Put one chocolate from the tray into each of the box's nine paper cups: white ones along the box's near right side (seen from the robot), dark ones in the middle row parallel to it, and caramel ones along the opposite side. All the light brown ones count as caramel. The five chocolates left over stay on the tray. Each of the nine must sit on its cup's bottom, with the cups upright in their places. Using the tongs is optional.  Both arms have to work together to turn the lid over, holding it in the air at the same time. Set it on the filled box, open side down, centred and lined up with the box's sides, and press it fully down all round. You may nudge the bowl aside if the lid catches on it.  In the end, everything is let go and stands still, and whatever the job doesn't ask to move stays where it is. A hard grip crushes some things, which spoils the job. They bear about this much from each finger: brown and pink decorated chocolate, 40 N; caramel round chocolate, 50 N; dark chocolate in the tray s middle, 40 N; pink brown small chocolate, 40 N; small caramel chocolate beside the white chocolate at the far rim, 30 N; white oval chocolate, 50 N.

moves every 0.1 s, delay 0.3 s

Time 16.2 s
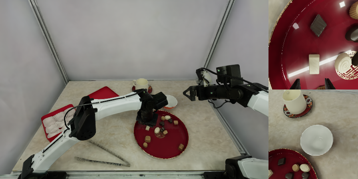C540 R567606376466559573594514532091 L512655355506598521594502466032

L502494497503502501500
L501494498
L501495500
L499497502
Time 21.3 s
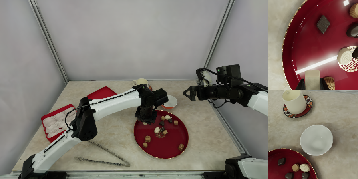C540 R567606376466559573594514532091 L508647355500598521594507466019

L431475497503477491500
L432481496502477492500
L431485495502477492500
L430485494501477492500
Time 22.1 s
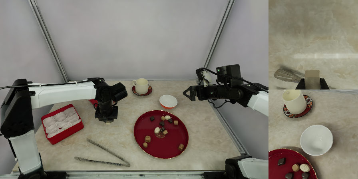C540 R567606376466559573594514532091 L457639349490599513599510504019

L425493490499479496500
L425494489499481496500
L424495487498482497500
L423496485497484498500
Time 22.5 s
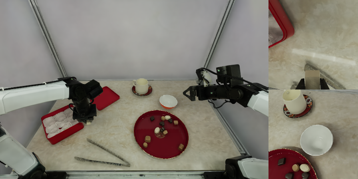C540 R567606376466559573594514532091 L433637347490599510596507528019

L430501484497487498500
L438506483497490498500
L452514483496493498500
L462518486497496498500
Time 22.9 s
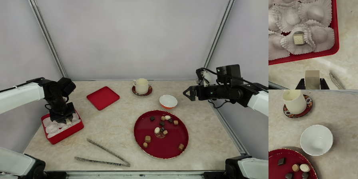C540 R567606376466559573594514532091 L408636346491599508585503552019

L476516492499499498500
L484513498501500498500
L494507501502502498500
L499503502502502498500
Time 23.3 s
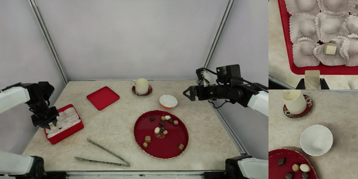C540 R567606376466559573594514532091 L390641341491600501577506563019

L503502501501502499500
L503501499
L503501498
L503501498
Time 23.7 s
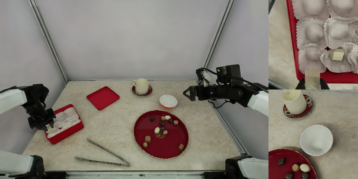C540 R567606376466559573594514532091 L387643341492600502577505564019

L503501498
L502500499
hold
hold
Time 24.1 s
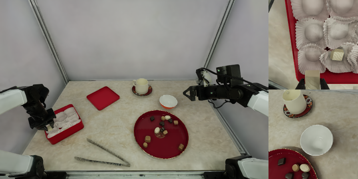C540 R567606376466559573594514532091 L387644341492600502577505563019

hold
L502507500
L503514501501501500500
L503524501
L503528504
L502529507
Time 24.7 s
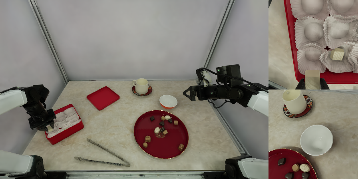C540 R567606376466559573594514532091 L387645340493600501577505563019

L501528508
L501522508
L501517508
L501511508
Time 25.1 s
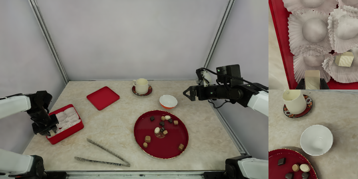C540 R567606376466559573594514532091 L388653339493600500578505562019

L501508506
L501505505
L501504503
L501503501500500500514
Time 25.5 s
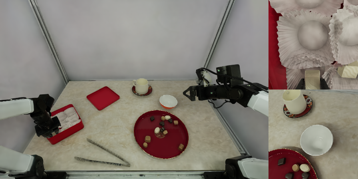C540 R567606376466559573594514532091 L388658340493600502578504562019

L501503500499500500505
L501503500
L501502500499500500495
L501502500
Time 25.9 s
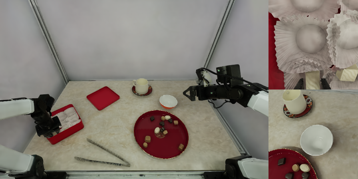C540 R567606376466559573594514532091 L388659341493600504578504562026

hold
hold
L500489500
L500478500
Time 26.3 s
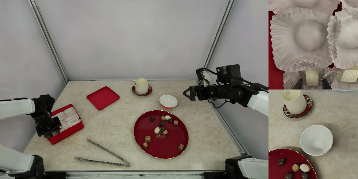C540 R567606376466559573594514532091 L388659341493600503578504562025

L500463500
L499449502
L503446501502501500500
L508451496500502500500
L521465492499507501500
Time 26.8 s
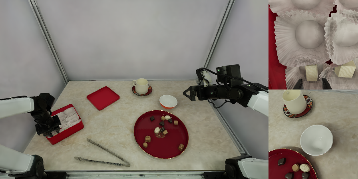C540 R567606376466559573594514532091 L388655342493600503579504562025

L531475491499511501500
L547484493501517502500
L557487497504520503500
L567488501508523504519
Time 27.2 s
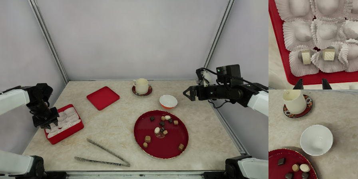C540 R567606376466559573594514532091 L392643344493600506582502557025

L572488505510525504519
L574488509512525503512
L576489515513525501500
L577490516514525500500
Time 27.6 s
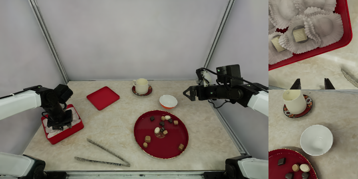C540 R567606376466559573594514532091 L412642340493599508595504530037

L578489517514526499500
L581488517515528497500
L582488517515529496500
L583488516514531495500
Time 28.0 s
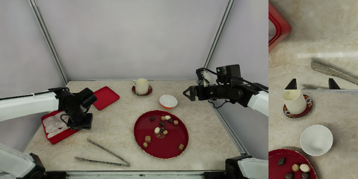C540 R567606376466559573594514532091 L436642340495599516600505498043

L584487516514532494500
L585487515514534493500
L586487514513535492500
L589493513512536491500
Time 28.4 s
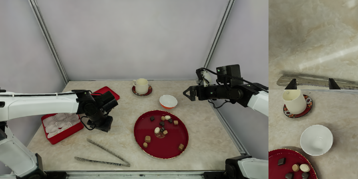C540 R567606376466559573594514532091 L460642342504597525595504468043

L593499513511536490500
L592507512510534490500
L590512512509532490500
L580511512508528490500
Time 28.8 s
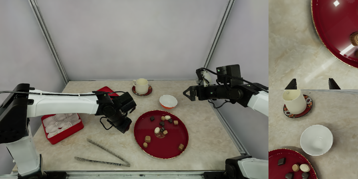C540 R567606376466559573594514532091 L484644345518594529579504439043

L572508512507524490500
L556501511505518491500
L545496510505514491500
L530490506504510492500
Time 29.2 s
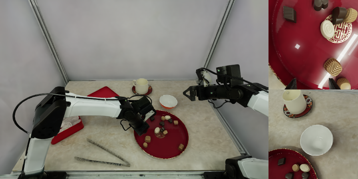C540 R567606376466559573594514532091 L507653348530592526558504419043

L520487504503506493500
L515485504503504494500
L514485504503503494500
L513485505503502495500
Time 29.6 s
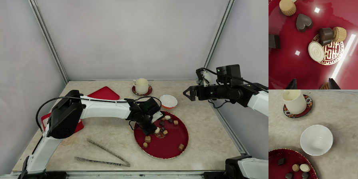C540 R567606376466559573594514532091 L516657350535590524548504413043

L513485505502502494500
L512487504502502495500
L507492502501501497500
L502497501
